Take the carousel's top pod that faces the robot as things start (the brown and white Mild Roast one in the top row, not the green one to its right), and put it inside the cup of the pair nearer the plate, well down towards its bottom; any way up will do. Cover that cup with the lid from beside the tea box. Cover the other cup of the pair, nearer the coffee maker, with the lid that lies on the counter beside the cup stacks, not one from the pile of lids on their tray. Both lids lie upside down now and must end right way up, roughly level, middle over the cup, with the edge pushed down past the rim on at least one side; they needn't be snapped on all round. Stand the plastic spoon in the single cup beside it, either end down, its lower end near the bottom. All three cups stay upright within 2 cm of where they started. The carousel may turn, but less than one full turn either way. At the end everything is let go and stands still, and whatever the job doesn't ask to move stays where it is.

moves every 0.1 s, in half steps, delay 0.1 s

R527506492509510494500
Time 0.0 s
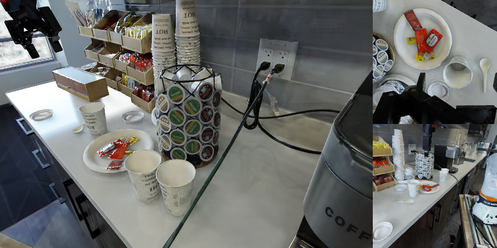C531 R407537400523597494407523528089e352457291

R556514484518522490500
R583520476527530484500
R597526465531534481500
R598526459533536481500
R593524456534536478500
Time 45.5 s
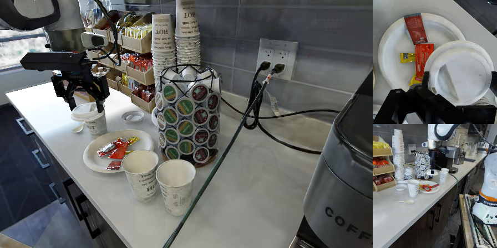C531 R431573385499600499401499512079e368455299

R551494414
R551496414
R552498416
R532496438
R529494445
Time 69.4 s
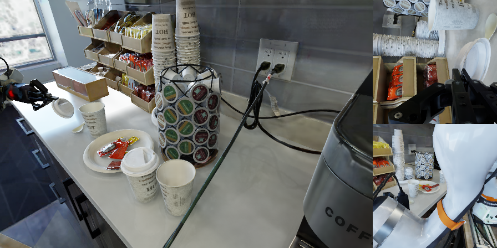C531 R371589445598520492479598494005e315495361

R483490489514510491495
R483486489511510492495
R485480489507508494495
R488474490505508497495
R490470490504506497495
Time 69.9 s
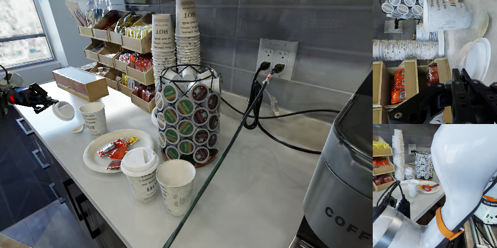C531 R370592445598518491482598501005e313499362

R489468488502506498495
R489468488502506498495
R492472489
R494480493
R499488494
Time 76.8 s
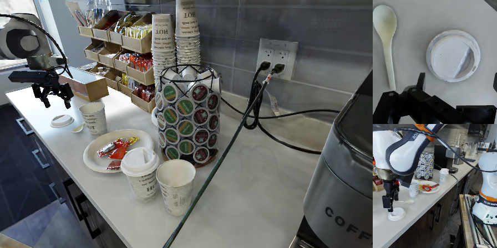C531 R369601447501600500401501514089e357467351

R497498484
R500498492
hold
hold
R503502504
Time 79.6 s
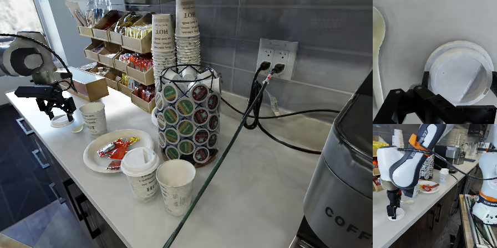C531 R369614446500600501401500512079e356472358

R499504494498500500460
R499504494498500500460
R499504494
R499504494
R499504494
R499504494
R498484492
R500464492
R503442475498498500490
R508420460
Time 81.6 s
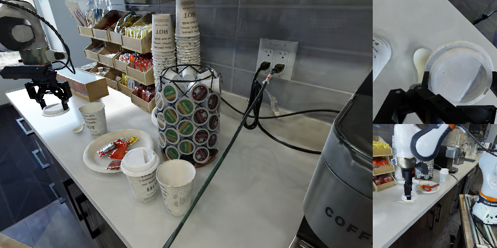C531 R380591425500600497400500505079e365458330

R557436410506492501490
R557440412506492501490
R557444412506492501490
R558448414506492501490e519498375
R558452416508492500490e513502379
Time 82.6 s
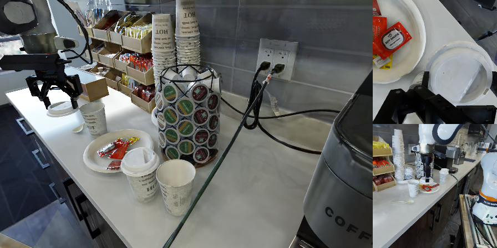C531 R404577399499600497400499497079e371455301

R566470423508492498490
R566472425506492499490
R566474425506492499490
R566476427506492499490
R567478429508492498490
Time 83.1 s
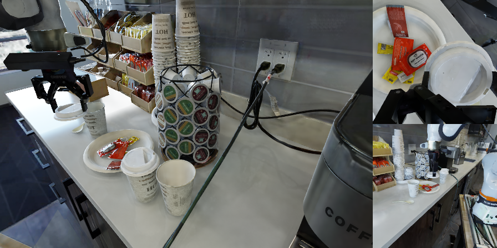C531 R418573386499600497400499493079e371457290

R567480431508492498490
R567482431507492496490
R567482431505492497490
R570484432505492497490
R572484436505492497490
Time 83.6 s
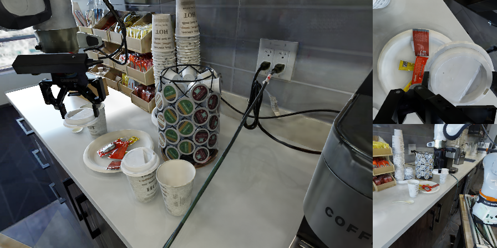C531 R431572374499600497401498489079e370458284

R577484437505492497490
R579484436505492497490
R581486436505492497490
R581490436504492497490
R581492436504492497490
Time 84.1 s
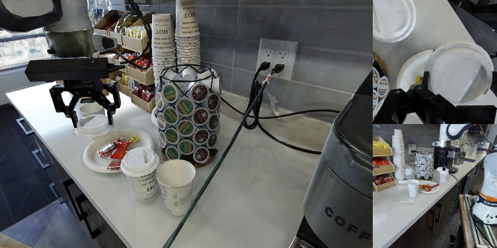C531 R446571361498600499401498484079e371460281

R583496436501494496490
R584500435501494496490e513500505
R586504435499494496490
R566504455499494494490
R564506462499496494490
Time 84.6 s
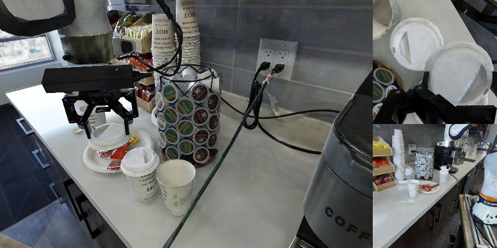C531 R458571350498600500402498481079e372460281

R559508467501496494490
R559510469503496495490
R547508482503496495490
R543508489505498495490
R538506496505498495490
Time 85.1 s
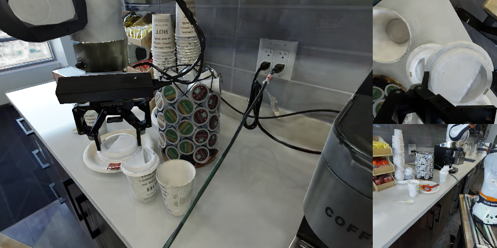C531 R465573342498600497402497479079e374459284

R538506498507498494490
R536506498507498494490
R535506499507500494490
R531506502507500494490
R531506502505500495490
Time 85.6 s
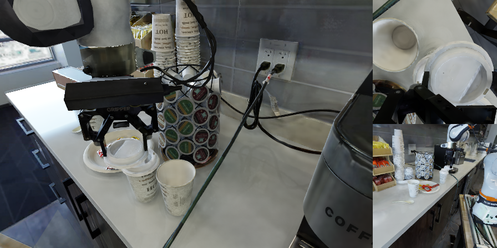C531 R469574339498600497403497477079e375459286

R531504502505500495490
R528504504505500495490
R524502509507500494490
R521500512507500494490
R517500513507500494490
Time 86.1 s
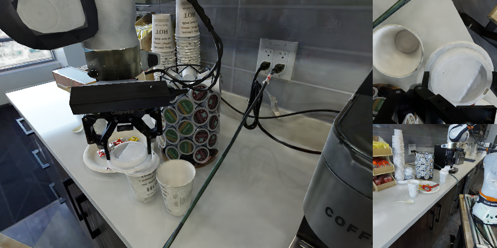C531 R471574337498600497403497477079e376459287

R517500513507500494490
R517500513507500494490
R512500510505500497490
R508500507
R503498505
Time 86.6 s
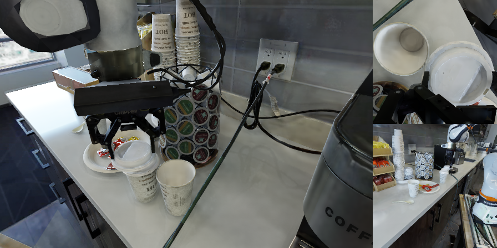C531 R473575338499600499403499477079e377459287

hold
hold
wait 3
R526504499
R554508497
R582512493
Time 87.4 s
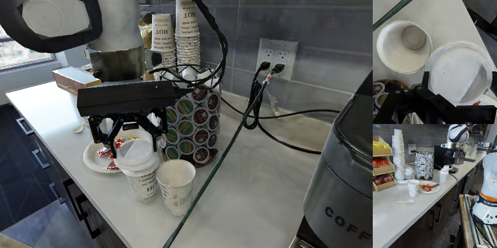C531 R474575339499600501403500477079e379459288

R589516487
R581508487489500494490
R573504487486500491490
R567502490486500491490
R556506492491500494490
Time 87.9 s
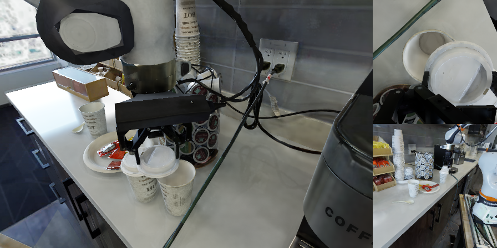C531 R486579338498600503403499477079e387459299

R549512492495500495490
R538514496
R531516500
R527514502
R526510505
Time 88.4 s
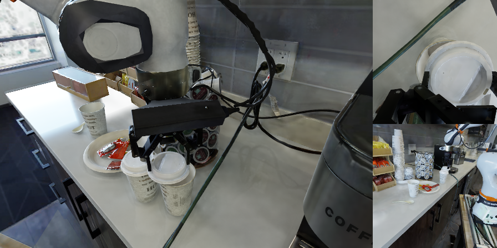C531 R491582337498600501403499476079e393461298

R520508506
R514506507
R508506507
R505506505
R505510505
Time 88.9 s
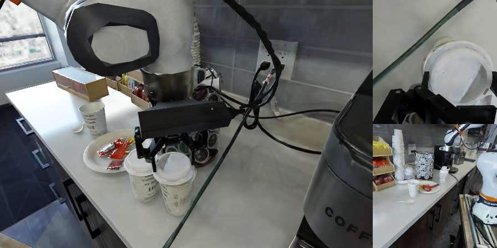C531 R493582337499600501403499476079e395463296

R505514505
R503518505
R501522504
R499526504
R497528507
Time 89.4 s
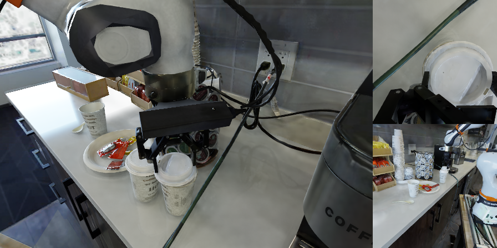C531 R494583336500600500403500476079e396463295

R495526507
R494524509
R495518507500500500514
R500508502500502500511
R499506504500502500510
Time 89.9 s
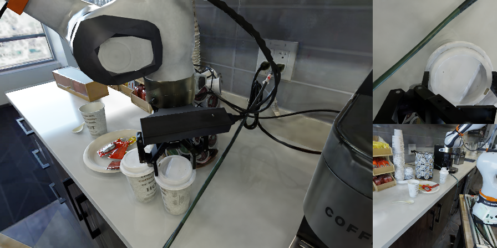C531 R494586337500600500403500476081e398464294

R500504502500502498505
R506498499
R504496497
R502496498
hold
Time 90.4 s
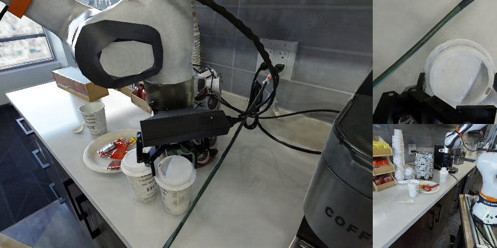C531 R494587337500600501403500477089e398465293

hold
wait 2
R500476498
R500454498
R499428496
R498410492
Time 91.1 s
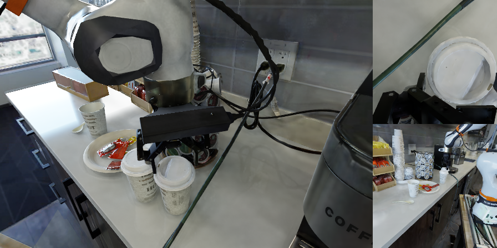C531 R494585338501600502403502477089e397464294

R494424489
R492446489495496505500
R490470492495496507500e484490520
R489482494497496507500
R491486496499496506500
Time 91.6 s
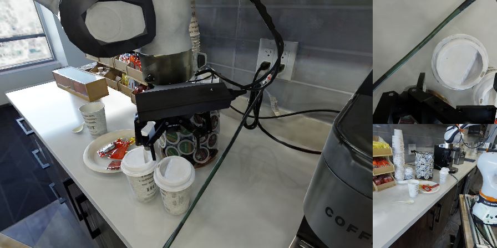C531 R495576338503600500402503478089e392461297

R491486496499496506500
R493486497
R498488498
R500492500
hold
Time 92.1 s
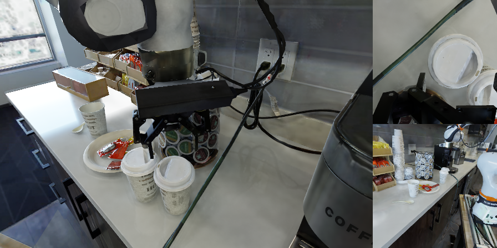C531 R494574337500600500403500477089e391461298

hold
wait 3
R498514498506502501500
R497524496511502502500
R499536494515500503500
R499546496517500503500
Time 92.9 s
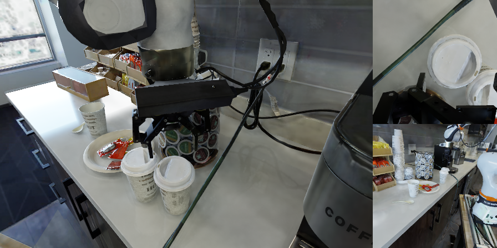C531 R494574337500600501403500477089e391461297

R500552500521500502500
R503556504523500501500
R505546505518500500500
R506534509514500499500
R508522511511500496500
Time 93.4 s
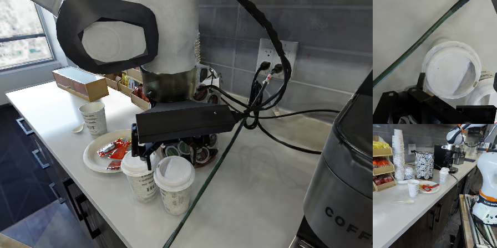C531 R492580334495600509403498477089e394463292

R508516511507500494500
R508514509505500495500
R508514507505500495500
R506522507
R503526505
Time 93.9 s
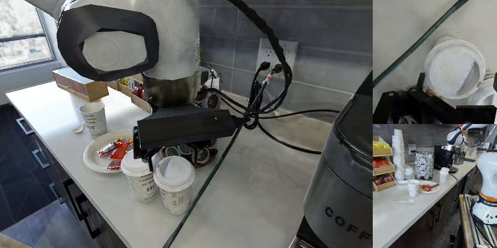C531 R493582336497599511403500477089e395464290

R501528504
R503528504
R503522504
R504514501
R504508501
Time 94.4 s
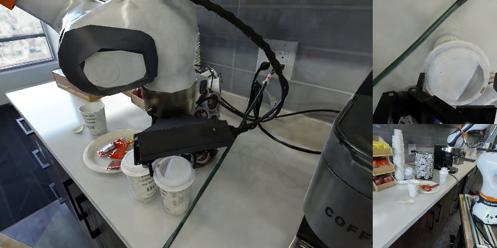C531 R493585336497599513403500477089e396465289

R506506499
R506504499496500499460
R506504499496500499460
R506504499498500498460
R504502499498502500460
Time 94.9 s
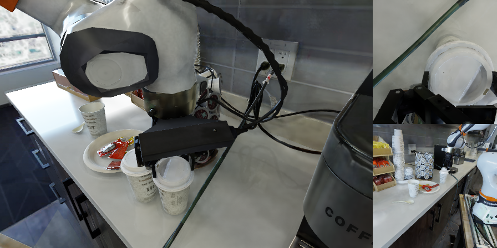C531 R493586336497599513403500476079e397465288

R504502497498502500460
R504502497498502500460
hold
hold
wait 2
R502486498
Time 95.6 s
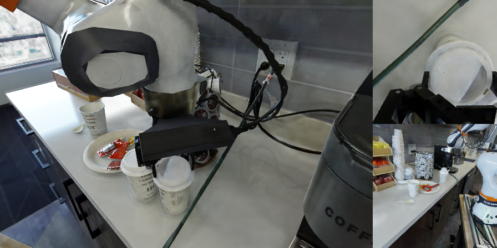C531 R493586337497599512403500476079e397465288

R502470498
R497456496e474488503
R491442498e465480509
R461442500492502502490
R431448502488502501490
